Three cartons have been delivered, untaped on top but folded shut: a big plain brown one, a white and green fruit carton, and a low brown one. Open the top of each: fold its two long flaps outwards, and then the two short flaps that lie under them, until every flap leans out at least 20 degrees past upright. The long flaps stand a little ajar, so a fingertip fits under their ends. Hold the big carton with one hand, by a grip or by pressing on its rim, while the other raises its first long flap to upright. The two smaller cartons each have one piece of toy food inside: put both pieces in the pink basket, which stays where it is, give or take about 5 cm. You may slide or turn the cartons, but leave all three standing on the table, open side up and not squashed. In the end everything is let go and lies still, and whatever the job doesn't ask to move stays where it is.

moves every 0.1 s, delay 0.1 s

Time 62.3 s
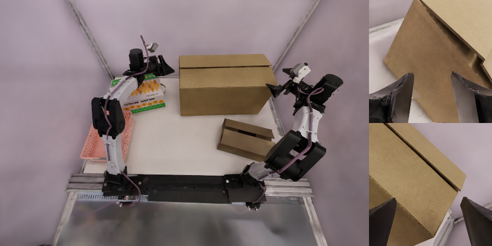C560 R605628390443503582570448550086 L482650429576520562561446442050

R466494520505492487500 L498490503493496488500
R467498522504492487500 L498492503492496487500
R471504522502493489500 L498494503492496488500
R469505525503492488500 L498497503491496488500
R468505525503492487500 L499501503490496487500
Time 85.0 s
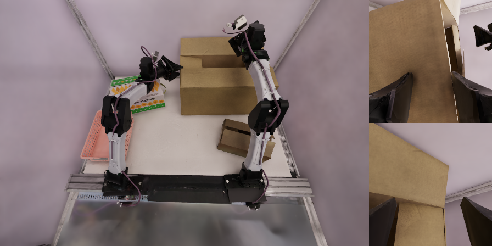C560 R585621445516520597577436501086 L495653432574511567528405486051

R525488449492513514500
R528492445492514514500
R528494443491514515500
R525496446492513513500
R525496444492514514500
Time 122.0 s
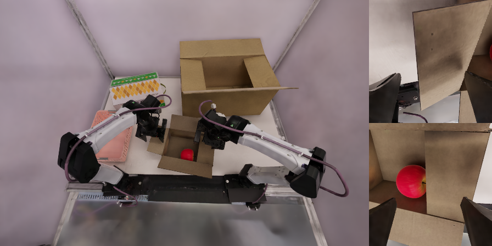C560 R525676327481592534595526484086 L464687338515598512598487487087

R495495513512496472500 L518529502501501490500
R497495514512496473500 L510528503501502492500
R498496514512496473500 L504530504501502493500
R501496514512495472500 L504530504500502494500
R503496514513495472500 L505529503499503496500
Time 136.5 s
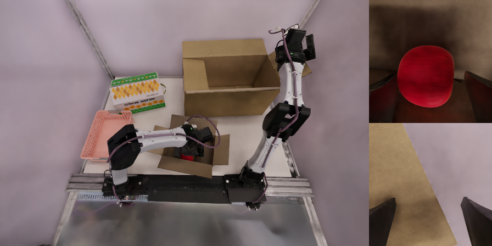C560 R642625414574531560560429462087 L507701323498597525600502500086

R507501508503497501500 L488511501501497505500
R501494508503496501500 L489510501501497505500
R496489507504496500500 L493506501501498503500
R495485506504497500500 L497502501
R493482505505497500500
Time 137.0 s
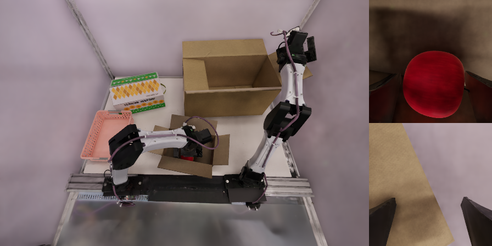C560 R644627415573532560561430463087 L504704323493596526600506502086

R492480505505497500500
R492481505505497500500
R493484505504497500500
R494486505504497501500
R494488505503497501500
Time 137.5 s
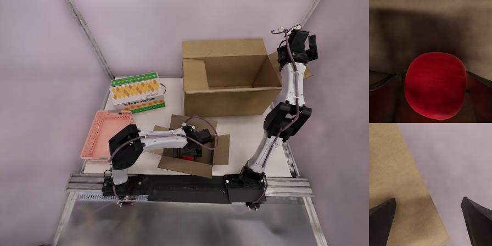C560 R644625415573531561561430463087 L504704323493596527600507503086

R494488506504497501500
R493489506504497501500
R494492506503497501500
R496496504
R497498503
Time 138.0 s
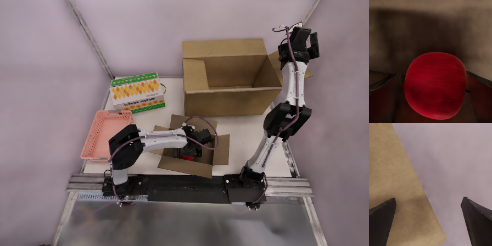C560 R644622415572530562561431462087 L504704323493596527600507503086

R498501502
R498501501
hold
hold
hold
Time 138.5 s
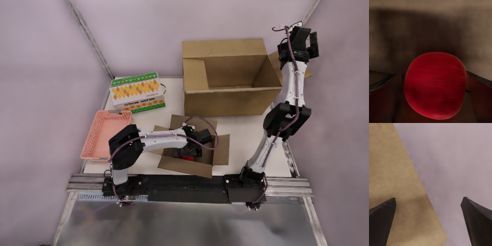C560 R643622416571530563563432462087 L504704323493596527600507503086

hold
hold
R486496498501498504500 L500499500500500500469
R472492497502495509500 L500499500500500500469
R472492497502495509500 L500499499500500500477
R465492496503493512500 L500499499499500500488
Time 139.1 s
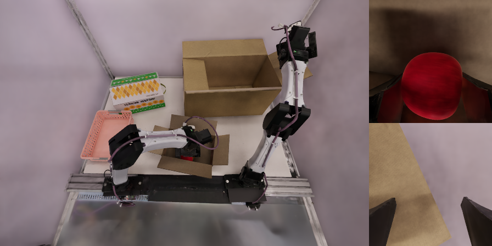C560 R640622416569532565566434463087 L505704323493596527600506503068

R463497493502493514500 L500499499499500500489
R459503491501492517500 L500499500499500500489
R456501490501491518500
R454500490502491519500 L502485500500500499490
R455498488502491520500 L503471501
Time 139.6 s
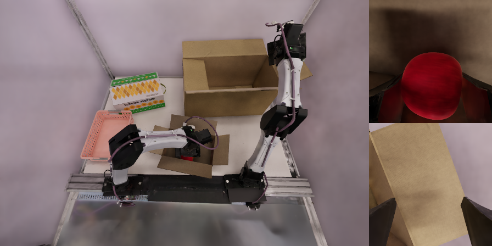C560 R626625418556544570579447470087 L504704323493596527600506503067

R459495487503493519500 L498460509502500497490
R462494487503493518500 L492455517503500496490
R468492488503495515500 L486459520503499496490
R470491489503495514500 L479460522503499497490
R471490490503495513500 L476461521504499498490
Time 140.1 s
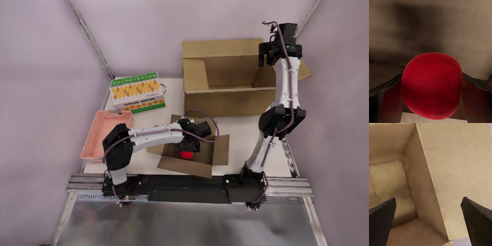C560 R613630417540555574591465477087 L503692327496596528600503504067

R471491490502495513500 L473460518504500499490
R477489490502496510500 L479466515504501499490
R477489491502496510500 L475467515505500499490
R477492492502496510500 L471470515505500499490
R474496492501495511500 L464468516505500500490
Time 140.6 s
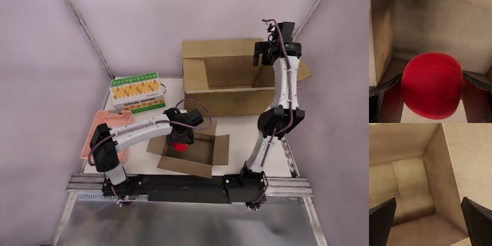C560 R604630416528559575596478481087 L496680332498595530600501505067

R479496493501496509500 L469474514505500500490
R478497493501496510500 L464481512504500501490
R477497492500496510500 L461488512504500503490
R474499492500495511500 L453492514504499503490
R478498492500495509500 L458496511503499504490
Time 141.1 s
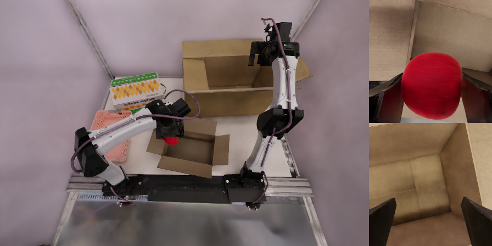C560 R597632417518562576598489485087 L484671337500594534600498507067

R477498493500495510500 L458499511503499504490
R477500492499495511500 L458501512503500504490
R474502492498495512500 L452504514503499504490
R477501492498496510500 L462502513504500503490
R476502493498495510500 L464501514505501501490
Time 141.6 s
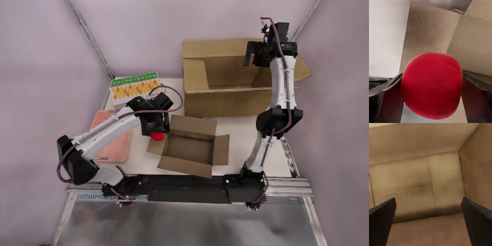C560 R589633417507564576599501490087 L467669340495594535599501512067

R476503493498495511500 L465501515506501501490
R474504494498495512500 L458504518506500501490
R479504494498496510500 L467503516506500501490
R477506494497495510500 L469503516506501501490
R476506495497495511500 L469505515506502501490
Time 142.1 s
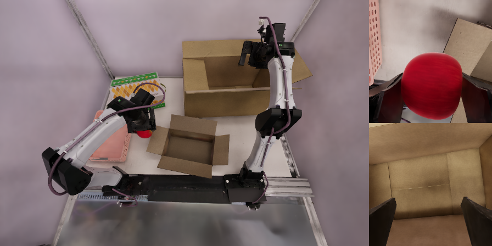C560 R582634417496565576599513494087 L452669344492592538599502515067

R474508495496494512500 L461507517506500501490
R478508495496495510500 L467506515505500500490
R477510496496495510500 L468505515506502500490
R476513497495495511500 L468505516506502500490
R473515498495494512500 L461508516507501501490
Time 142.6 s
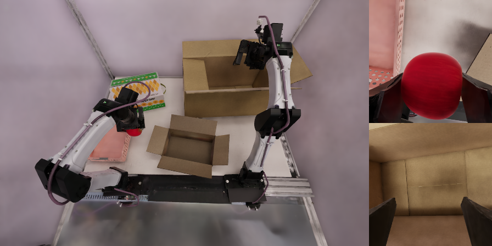C560 R575634416485565575597524498087 L438669346489591541598503519067

R477513498496495510500 L469506515506502501490
R477513500496494510500 L469506516507503501490
R477510502497494511500 L467507517507503501490
R474509503498494512500 L459509517508501501490
R478509504498495510500 L467507516508501501490
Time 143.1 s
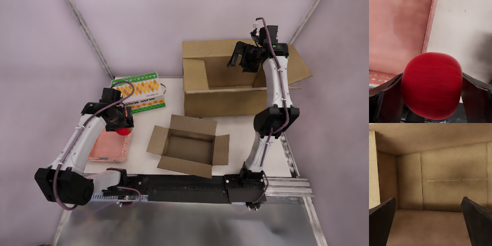C560 R567636415474566571593536501087 L423672348486590542597504523067

R476511504497494510500 L469510517508503501490
R476510503497494511500 L469513518509504501490
R474511503497494512500 L461518518509502502490
R478508503498495510500 L468515516508502502490
R476508502498494511500 L472518518509503502490
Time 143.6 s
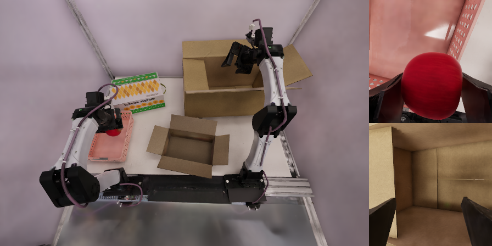C560 R560638416463564567588547503087 L409676349483588544596505527067

R475508502497494511500 L474524520509504502490
R473511502496493513500 L469532518509502501490
R468513501495492515500 L471538522508502501490
R464514499494491517500 L475539529508503502490
R471512499495492514500 L484528529508504502490
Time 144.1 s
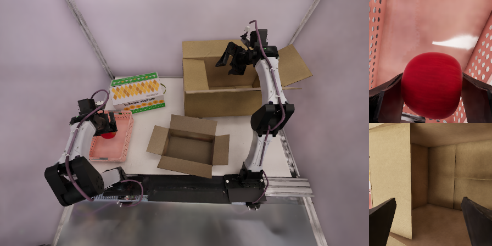C560 R551639416452561563581558506087 L399686351482587546596505529067

R470511497495492514500 L488525531508503502490
R469511496495492515500 L489522531509502503490
R475511496496493513500 L491518527508501502490
R475511493495493513500 L493520521505501502490
R477507492496493513500 L494516518505501502490
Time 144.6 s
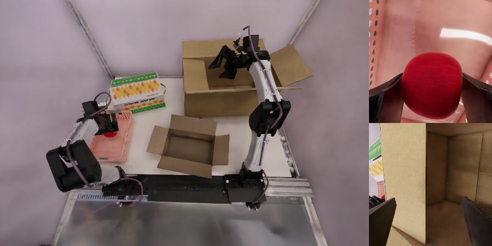C560 R542644416439557555571571506087 L396696357482586548596505527067

R478506491496493512500 L495515517505501502490
R483503491497494510500 L496514513504501501490
R485500490498494509500 L496513511503501501490
R487500490499494508500 L496511511503501501490
R489502490498495507500 L497511511503501502490
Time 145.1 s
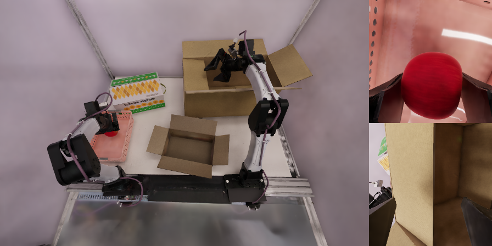C560 R536647414431553550562578504087 L395699360481585549596505527067

R488500489499495507500 L498511510503501502490
R489498489499495507500 L497511510503501502490
R489498488499495507500 L497511509503501501490
R490496488500495506500 L497512508
R492494489501495505500 L498510507
